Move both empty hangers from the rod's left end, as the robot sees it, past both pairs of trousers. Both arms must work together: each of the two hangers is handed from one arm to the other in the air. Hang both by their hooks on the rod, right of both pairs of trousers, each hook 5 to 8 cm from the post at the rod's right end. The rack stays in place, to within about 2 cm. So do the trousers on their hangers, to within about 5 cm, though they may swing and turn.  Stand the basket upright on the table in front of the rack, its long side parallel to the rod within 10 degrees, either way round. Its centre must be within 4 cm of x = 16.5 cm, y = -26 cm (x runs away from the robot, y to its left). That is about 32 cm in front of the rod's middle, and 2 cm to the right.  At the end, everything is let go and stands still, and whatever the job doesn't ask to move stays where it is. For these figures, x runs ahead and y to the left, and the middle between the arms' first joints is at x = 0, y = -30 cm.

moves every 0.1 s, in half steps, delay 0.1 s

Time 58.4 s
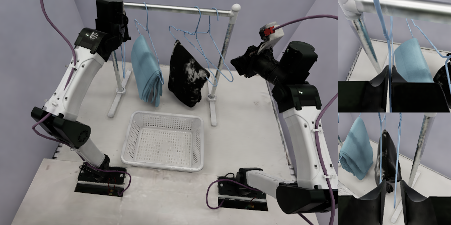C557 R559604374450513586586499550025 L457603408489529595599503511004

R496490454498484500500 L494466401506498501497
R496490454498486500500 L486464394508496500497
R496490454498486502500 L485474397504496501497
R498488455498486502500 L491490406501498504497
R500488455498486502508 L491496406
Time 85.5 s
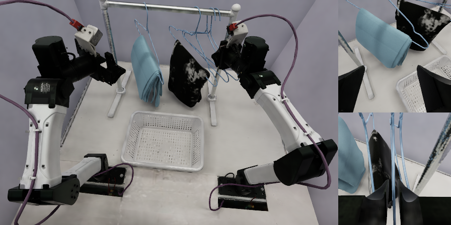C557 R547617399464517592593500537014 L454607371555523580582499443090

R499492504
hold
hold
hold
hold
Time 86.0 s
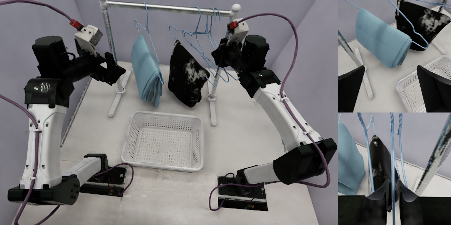C557 R547616400464515592593500537014 L454607371555523580582499443090

R500504500500500500487
R500504500500500500487
R500504500500500500493
hold
hold
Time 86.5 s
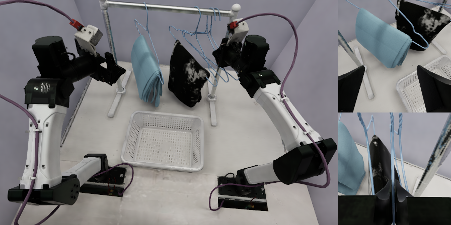C557 R547616400464515592593500537004 L454607371555523580582499443090

hold
R502496500
R502488500
R508484498
R512482499
R512484497
R512496497
R511506495
R511512495
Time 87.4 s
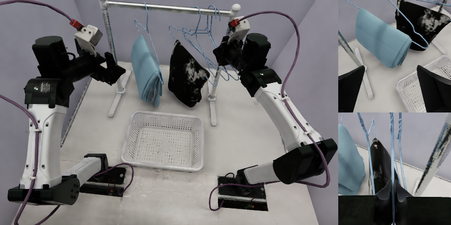C557 R547614400464514592593500537004 L454607371555523580582499443090

R511518495
R511520495
R509516496
R509504496
R511504495
R511504495
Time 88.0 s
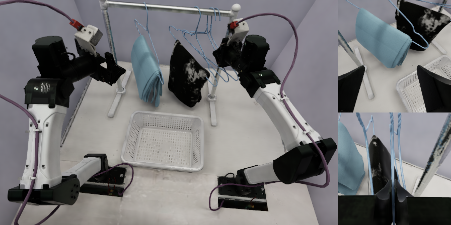C557 R547616400464515592593500537004 L454607371555523580582499443090

R511502495
R509502494
R506502492
R506502492
R505502493
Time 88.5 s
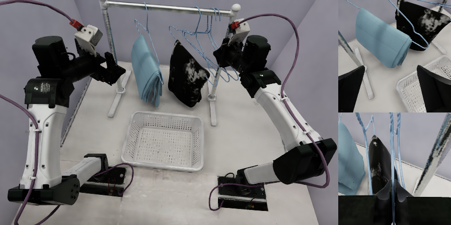C557 R548616400463514592593500538004 L454607371555523580582499443090

R501502496
R499502496
R499502496
R499502496
R499502496
R497502497
R498502498
R498504498
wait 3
R500504498498500498514
R500502500498500498508
R500502500498500498507
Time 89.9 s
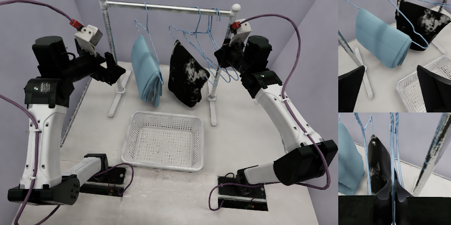C557 R549617399463517592593500537014 L454607371555523580582499443090

R499492504
R499484506507500503500
R499482506507500503500
R499482506507500503500
R500478498507500503500
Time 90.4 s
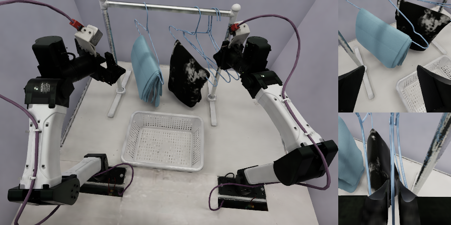C557 R549618398464519591593501537012 L454607371555523580582499443091

R502474491507500503500
R509466475
R515458460
R524450435
R531452419
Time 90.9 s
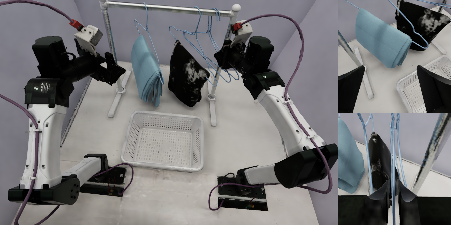C557 R550614395463515592593500537012 L454607371555523580582499443091

R528468434
R530482434496500499508
R530494436491498498508
R533504437489500496506
R536502434489500498525
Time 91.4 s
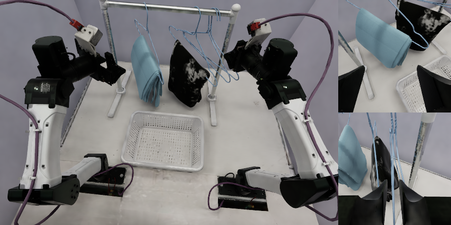C557 R556605382464512593593500536019 L454607371555523580582499443091

R531500438491498498524
R529504446492498500518
R523508456491496498500
R517512465489496498500
R511516477489496498500
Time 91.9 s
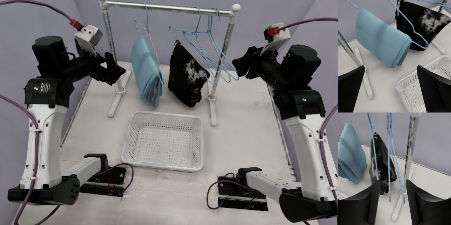C557 R563602372465512593594499535044 L454607371555523580582499443091

R508516482490496500512
R506516482492498500512
R508512482494498499508
R510510481494498499500
R512510481494498499500
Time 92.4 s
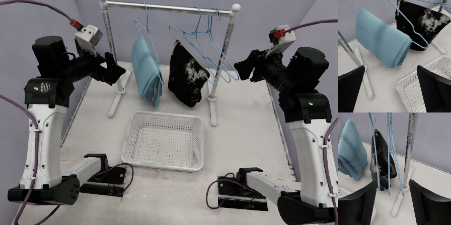C557 R564601368464512593593499536055 L454607371555523580582499443091

R509512486492498500500
R504512491494498499500
R501512494494498499500
R500512498494498499500
R502514498494500499500
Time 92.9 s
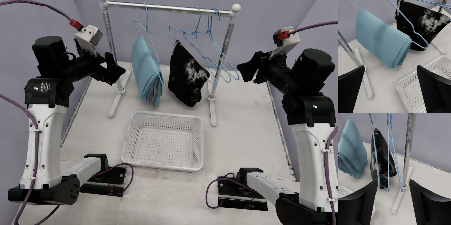C557 R565601367464513592593499537055 L454607371555523580582499443091

R502514500494500501500
R502512500
R502510502
R500508502
R498506502
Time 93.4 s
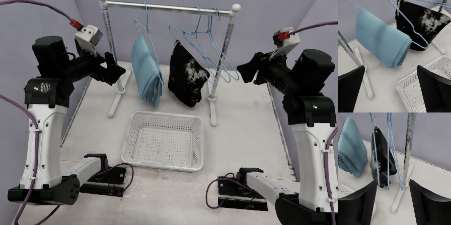C557 R566602366464514592593500537055 L454607371555523580582499443091

R498506502
R498504502
R498504502
R498504502
R498504502
R498504502
R500504502
R500504502
R500504502
R498504502
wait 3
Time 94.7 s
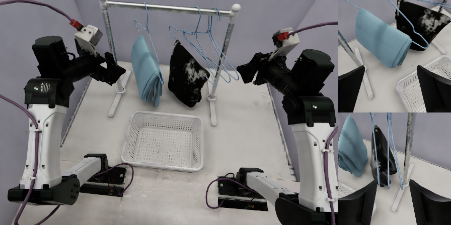C557 R566603366464515592593500537055 L454607371555523580582499443091

hold
hold
hold
hold
hold
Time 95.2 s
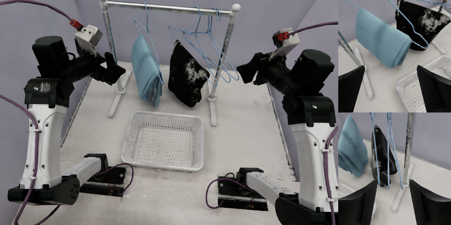C557 R566603366464515592593501537055 L454607371555523580582499443091

hold
hold
hold
hold
hold
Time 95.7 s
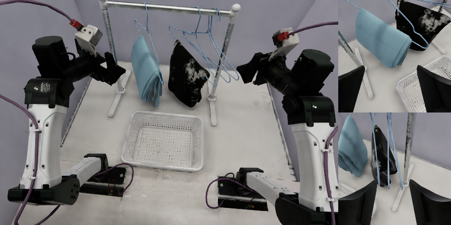C557 R566603366464515592593501537055 L454607371555523580582499443091

done
